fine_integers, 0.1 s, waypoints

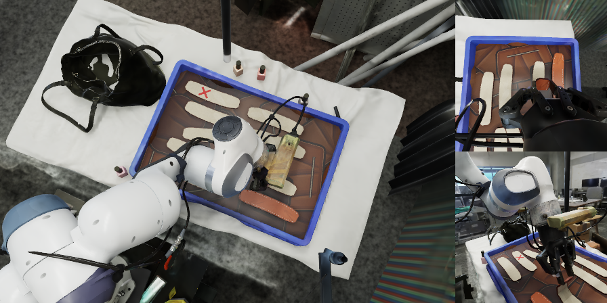R 444 -386 148, -3 -41 -91, -100 4 1, 40. Camera 229 -324 1272, 21 7 -97, 33 -95 0
44357,-38573,14765,19421,-20166,4047,4019

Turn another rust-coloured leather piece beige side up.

43431,-33153,12421,19132,-19951,4552,2534
